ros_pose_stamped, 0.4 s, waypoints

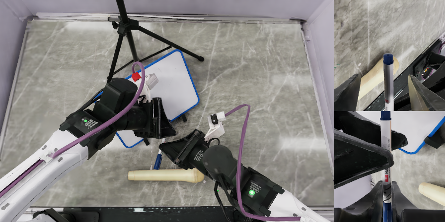R 221 3 157, 61 64 -46, -15 -48 -86, 9. L 267 6 148, 20 -73 -65, -19 -68 71, 56. Camera 141 8 738, 29 -1 -96, 0 -100 1
right_pose: {position: {x: 0.2208, y: 0.0027, z: 0.1567}, orientation: {x: -0.825, y: 0.227, z: -0.246, w: 0.456}}
right_gripper: {position: 0.0088}
left_pose: {position: {x: 0.2673, y: 0.0056, z: 0.1478}, orientation: {x: 0.908, y: -0.046, z: 0.129, w: 0.395}}
left_gripper: {position: 0.0564}

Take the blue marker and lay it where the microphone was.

right_pose: {position: {x: 0.2197, y: 0.0012, z: 0.1531}, orientation: {x: -0.828, y: 0.226, z: -0.243, w: 0.452}}
right_gripper: {position: 0.0000}
left_pose: {position: {x: 0.2750, y: 0.0008, z: 0.1493}, orientation: {x: 0.907, y: -0.036, z: 0.139, w: 0.396}}
left_gripper: {position: 0.0518}
